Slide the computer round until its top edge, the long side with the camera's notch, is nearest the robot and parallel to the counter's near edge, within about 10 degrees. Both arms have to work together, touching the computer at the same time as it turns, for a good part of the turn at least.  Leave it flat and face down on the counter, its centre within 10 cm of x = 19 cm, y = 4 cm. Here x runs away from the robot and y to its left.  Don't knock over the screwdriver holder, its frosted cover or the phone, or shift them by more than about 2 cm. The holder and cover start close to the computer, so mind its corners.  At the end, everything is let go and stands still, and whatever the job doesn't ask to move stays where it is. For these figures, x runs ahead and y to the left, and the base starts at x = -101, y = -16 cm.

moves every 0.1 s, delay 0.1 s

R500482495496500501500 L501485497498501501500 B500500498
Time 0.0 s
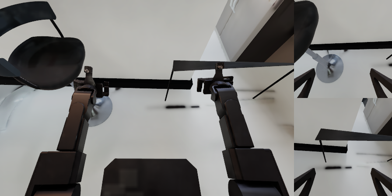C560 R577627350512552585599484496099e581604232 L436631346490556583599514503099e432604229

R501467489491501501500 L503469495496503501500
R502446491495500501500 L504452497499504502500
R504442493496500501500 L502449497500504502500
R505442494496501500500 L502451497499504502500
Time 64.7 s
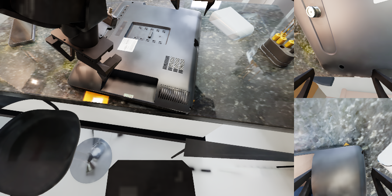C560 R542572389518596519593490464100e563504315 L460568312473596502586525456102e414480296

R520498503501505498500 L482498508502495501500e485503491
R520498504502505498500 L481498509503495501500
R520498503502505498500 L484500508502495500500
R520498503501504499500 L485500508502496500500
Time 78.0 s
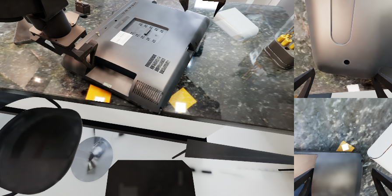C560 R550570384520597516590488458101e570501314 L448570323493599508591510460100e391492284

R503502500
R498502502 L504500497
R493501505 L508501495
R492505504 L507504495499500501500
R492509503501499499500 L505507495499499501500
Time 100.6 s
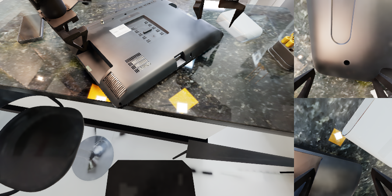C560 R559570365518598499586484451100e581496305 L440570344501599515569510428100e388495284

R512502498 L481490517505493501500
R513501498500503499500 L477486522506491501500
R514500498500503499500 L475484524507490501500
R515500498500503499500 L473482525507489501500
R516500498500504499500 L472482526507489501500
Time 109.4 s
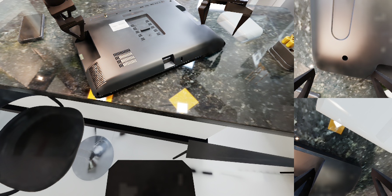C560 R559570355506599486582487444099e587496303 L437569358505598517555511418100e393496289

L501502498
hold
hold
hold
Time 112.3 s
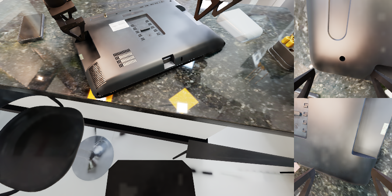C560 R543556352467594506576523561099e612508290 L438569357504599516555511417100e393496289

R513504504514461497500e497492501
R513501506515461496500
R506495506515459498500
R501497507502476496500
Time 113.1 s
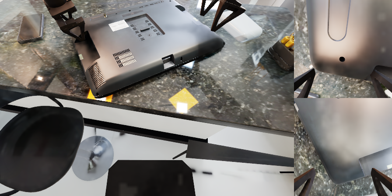C560 R546561354475596485492514599099e600504304 L438570358504599516557511418100e395497289

R506518507499503496500
R505515499e498500501
R505513499e498496500
R510510500
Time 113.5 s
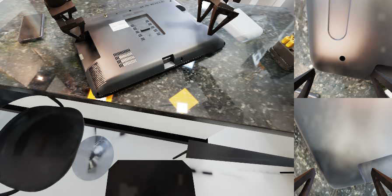C560 R546566351479596481496518598099e592500302 L438569357504599516555511417100e393496289

R504504500
R503504498
R504505496e502496498
R503506495e503497498
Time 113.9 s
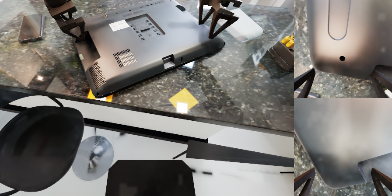C560 R547568352481597482497517598099e591500302 L438569357504599516555511417100e393496289

R507505495
R505503495
R505505493
R506503494
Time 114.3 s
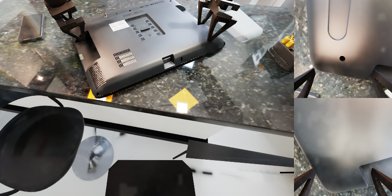C560 R547569351480596483497517599099e591499302 L438569357504599516555511417100e393496289

R506504494
R504503495
R504502496
R504502495
R504502496
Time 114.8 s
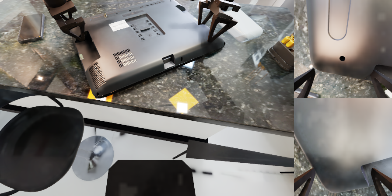C560 R547570351480596483496517599099e592499302 L438569357504599516555511417100e393496289

R504502497
R502501499
hold
hold
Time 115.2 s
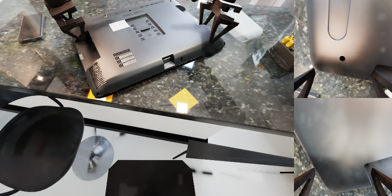C560 R548570350480596482496517598099e593500301 L438569357504599516555511417100e393496289

hold
R502501496 L497501506498501500500
R504501493 L495502512498502501500
R505502493 L492500515
R506502493 L493497512501497500500
R506503492499498500500 L490496511502495500500
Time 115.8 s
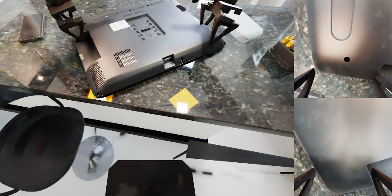C560 R548570349479596483498517599100e595500300 L437570359504599514552510415100e395497291

R506503492498497499500 L488494512503495500500
R506502492499497500500 L485490516504494501500
R506501492 L482486519505493501500
R506500492 L481485520505492501500
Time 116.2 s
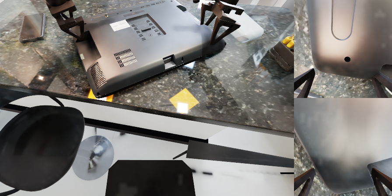C560 R549570348479596483497516599101e595500300 L437570359504599514552509415100e395497291

R505500492 L478483521506491501500
R504500493 L477484521506491501500
R505500492 L476484522506491501500
R505501492 L476484522506491501500
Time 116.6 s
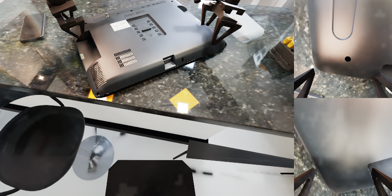C560 R549570348479596483497516599101e596499300 L437570359504599514552510415101e396497291

R505501492 L476484523506491500500
R505501491 L477483524506492500500
R504502490 L476483525506492500500
R504502490 L476483525506491500500
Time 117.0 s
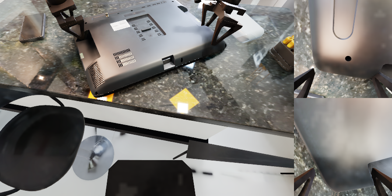C560 R549570347478596483497516599101e597499299 L437570360505599514551509414101e396497292

R504503490 L476483525507491500500
R504503490 L477483525507491500500
R504503489500497499500 L477483525507491500500
R504504489500497499500 L477483526506492500500
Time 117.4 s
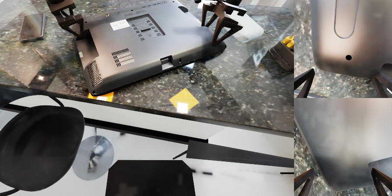C560 R549569346478596484497516599101e598499298 L437570362506599514550509414102e397497292

R503504488499497500500 L477483526506492500500
R502504488498497500500 L476483526507491500500
R502504488498497500500 L476483526507490500500
R502505487 L476483525507491500500
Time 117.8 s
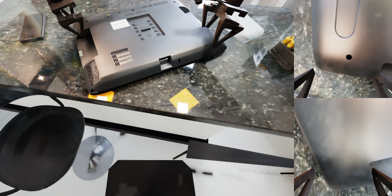C560 R549569344478596485497515599101e600499297 L437570363507599514549509413102e397497293

R502505487 L476483526507491500500
R502505486499497499500 L476483526507491501500
R500500500500500500500 L500500500500500500500 B500500500
R500500500500500500500 L500500500500500500500
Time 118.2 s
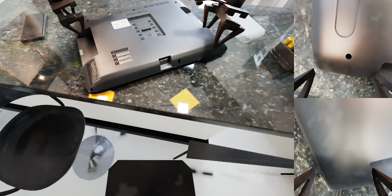C560 R549569344478597486498514599101e601498296 L437570364508599515548509413101e398497294

L500498501
L498497503
L498497503
R501500499 L497497504
R501500498499499498500 L497497506502498500500
R502502495498499498500 L492493510503496500500
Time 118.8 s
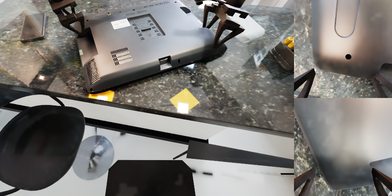C560 R549569344478596486498514599100e601498296 L437570364508599515549509413100e398497294

R503505492497498498500 L487490513504495501500
R502504491498498499500 L484486517505493501500
R502502491499497499500 L481483519506492500500
R502501491499497500500 L479480521507492500500
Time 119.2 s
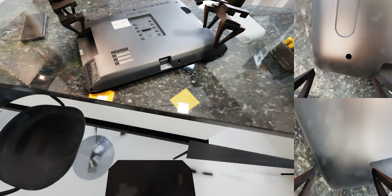C560 R549569343479597485498515599101e601498296 L438570364508599515549509413100e398497294

R502501490498497500500 L477478523507491500500
R501501490498497500500 L477477523507491500500
R501502490 L477477523507491500500
R501502490 L477477524508491500500
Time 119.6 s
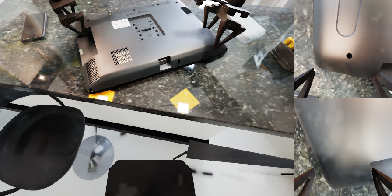C560 R549569343479597485497515599101e601498296 L437569365508598516549510413101e398497294

R501502490 L478477524508492500500
R501502489 L478477525508492499500
R500502488 L478477526508492499500
R500502488 L478478526508492499500
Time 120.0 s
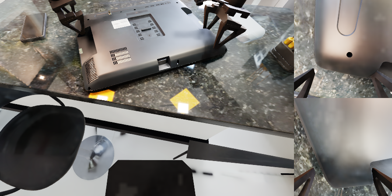C560 R549569342479597485497515599101e601498296 L437569366509598516548510413101e398497294

R500502488499498500500 L478478526508492499500
R500503488 L478478526507492498500
R499503487 L478478526507492498500
R499503487 L478478526508492498500
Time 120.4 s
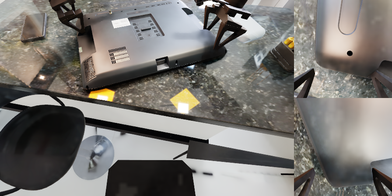C560 R549568341479597485498515599101e603497295 L437568368512598517547510412101e399497294

R499504487499498500500 L478478526508492498500
R499504487 L479479525508492499500
R500504486499497500500 L479479526508492499500
R499505486499497500500 L479479525507492498500
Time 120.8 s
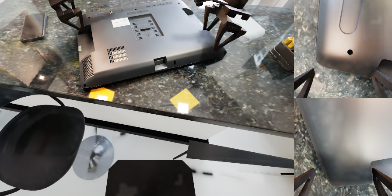C560 R548568340478597486499514599101e604497294 L437568369514597519546510412102e399498295

R499505485498497500500 L479479526507492498500
R499505485498497500500 L480479526508491498500
R499505485498497500500 L480479525508491498500
R499506484498497500500 L480479525508492498500
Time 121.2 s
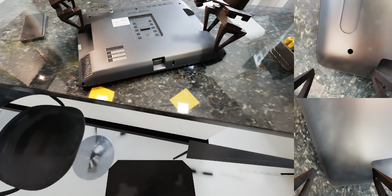C560 R548568339478597487500513599101e605497293 L437568371516597519545510411102e400498296

R499506484498497499500 L480479525507492498500
R498506484498496500500 L480479525507492499500
R496506483498496500500 L477479525507492499500
R494506482497496500500 L475479526508491498500 B500500494
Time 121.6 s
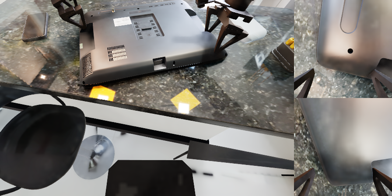C560 R548568337478597488501512599101e606497292 L439568372519596520542510410102e402499297

R493506481497495501500 L475478526508490498500
R495506482497496500500 L478479525507491498500
R496507482497496500500 L479479525507492498500
R496507481497496500500 L480479525507492498500
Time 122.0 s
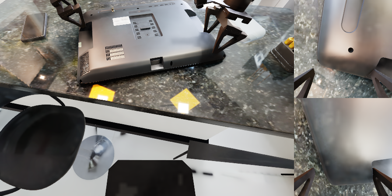C560 R547568336478597489502512599101e606496292 L438568374521596521542510410102e402499297

R496507481497496500500 L480479525508492499500
R496507481497495500500 L480479525508492498500
R495507481497495500500 L479479524507491498500
R492507480497495500500 L478479524507491498500 B500500494
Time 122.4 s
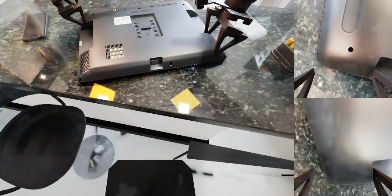C560 R547568335478597489503512599101e608496291 L439567376524595522540511409102e403500298

R492507479497495501500 L478479525507491498500
R494507480497495500500 L480480524507492498500
R495507480497496500500 L482480524507492498500
R495507480497496500500 L483480524507492498500
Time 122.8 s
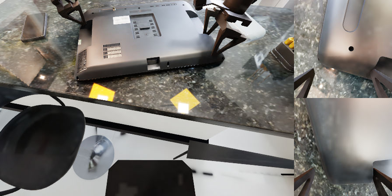C560 R546568334478597490503511599101e608496291 L438567377526594522540511409102e404500299

R495507479497495500500 L483480524507492498500
R495507479497495500500 L483480524507492498500
R495507479497495500500 L484479524507493497500
R495507479497495500500 L484480524507493497500
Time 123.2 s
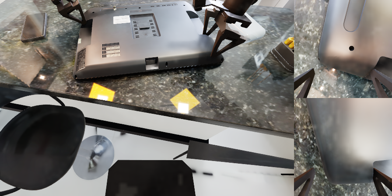C560 R545568333478597490504511599101e608496290 L438567379527593523539511409102e405501300

R495507479497495500500 L484480524507492498500e501501501
R495507479497495500500 L485479523507492498500e501501501
R500500500500500500500 L500500500500500500500 B500500500
L500500500500500500500
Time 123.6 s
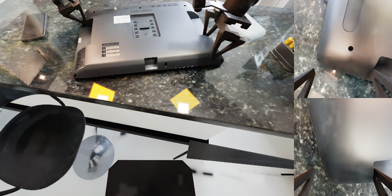C560 R545568332478597491505510599101e609496290 L439568379529593523537511408100e407502301

L497499497
L497497498
L497497498e497495497
L500496501
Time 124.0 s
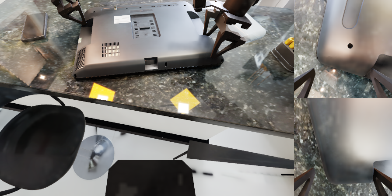C560 R545568332478597491504510599101e609496290 L438568379529593523537511408100e405503300

L501496500
L503492502
R499500504 L504492499
R498500509 L503494496
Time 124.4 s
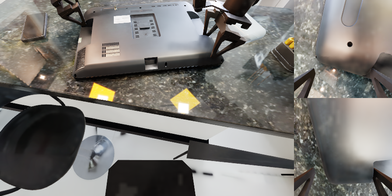C560 R545568332478597491504510599101e609496290 L437569378528593523537511408100e405502300

R500507509 L503503495
R501514508499502499500 L503510498499499499500
R501512503 L502509502
R499505500 L501507505
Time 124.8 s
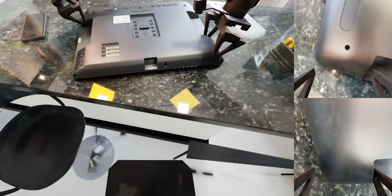C560 R547570333478597489504512599099e609497290 L439568378529593524538512408100e404502299

R498500498 L500505508
R499499496 L499503508
R498500493 L496502507500498500500
R498502491499498500500 L495501507501497500500
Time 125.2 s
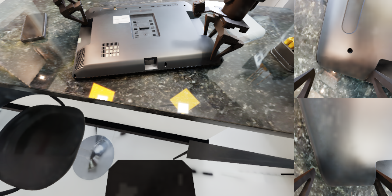C560 R547571333479597489505512599099e609498291 L439568379529593523537511408100e406502301

R498503489498496500500 L494499508501496499500
R498502488498496500500 L493497509502496499500
R496500486498496501500 L491493512503495499500
R494499484498495502500 L490488514504494499500
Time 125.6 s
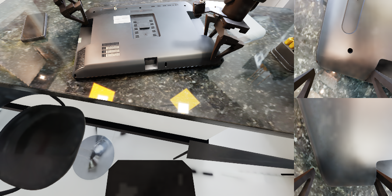C560 R547571333479597490506511599100e609497290 L440568380530593522537510408100e407503301

R493498483498494502500 L489487515504493499500
R493498483498494502500 L488485516505493499500
R493499483498495502500 L487485517505493500500
R492499483498495501500 L488484517505493499500
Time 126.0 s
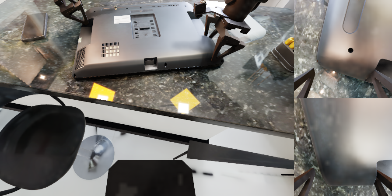C560 R547571332478597490505512599101e609497290 L440568380530593523537510408101e407503301

R492499483498495501500 L488484517505493500500
R491500483498496501500 L489484518505494500500
R491500482498496502500 L489483519506494500500
R490500481497496502500 L489483520506493501500
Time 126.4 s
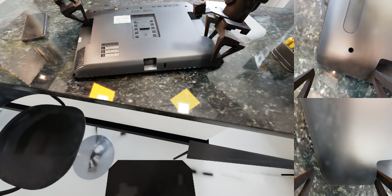C560 R547571331479597490506511599101e610497289 L440568380530593523537511408101e408503301

R491500481498496502500 L490483520506493501500
R490500481498496502500 L490483521506494501500
R489500480497496501500 L489482522507493501500
R488500479497495501500 L488482522507492501500
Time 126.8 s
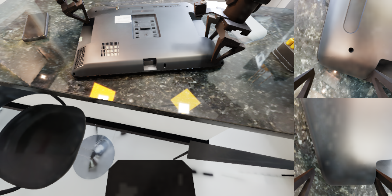C560 R547571330478597491508511599101e611497289 L441568381529593523535512407101e409502302

R488500479497495502500 L489482521506493501500
R500500500500500500500 L500500500500500500500 B500500500
L500500500 B500500500
hold
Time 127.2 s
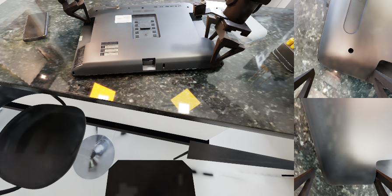C560 R546571329478597491509511599101e611497288 L441568382528593523535513407101e410502303

L499499502
R498500499 L498499503
R498500504 L498499497
R497500508 L499499491
R497501508 L499505492501498500500
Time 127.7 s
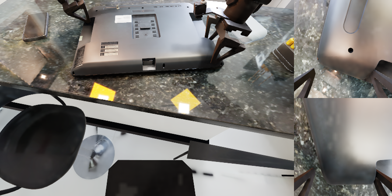C560 R546570329478597491508511599100e611497288 L441568381527593524536513408100e410502302

R496503507500502500500 L498510497501498501500
R495503502 L500508502
R496502499 L500505504
R496500496 L498504509
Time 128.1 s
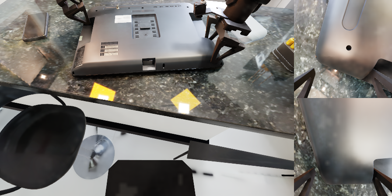C560 R547571330479597491509511599099e611497289 L440568381527593526538514409100e407502301

R496500494 L498504511
R496501493499498501500 L496503510500498501500
R497501492 L494501510502496501500
R496502491 L493498511502495501500
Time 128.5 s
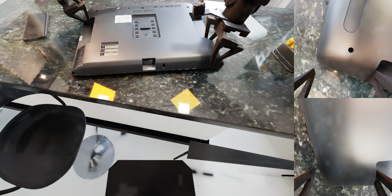C560 R546571329479597491510511599099e611497289 L441568382527593524536513407100e410503303

R495502489498497501500 L491496512503495500500
R493501486498495501500 L489491515504494500500
R492499485498494502500 L487486518505492500500
R491498484498494502500 L486485518506492500500
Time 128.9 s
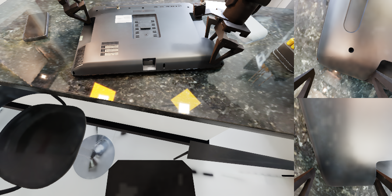C560 R546571329478597491511511599100e611497288 L441568382527593524535513407101e410503303

R490498483498494502500 L486482520506492499500
R489498482498494502500 L485482520506492499500
R489499482498495502500 L485481520507491500500
R489499483498495502500 L485481519507492500500
